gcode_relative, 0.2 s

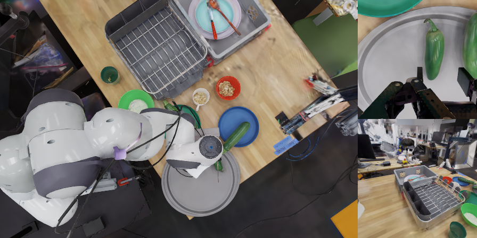R 478 -170 76, -8 -19 -98, 92 -40 0, 52. Camera 438 -36 1140, 3 6 -100, 90 -43 0

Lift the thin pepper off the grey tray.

G91 G1 X-0.6 Y-1.1 Z-5.8 A0.0 B0.0 C0.0 S51.6
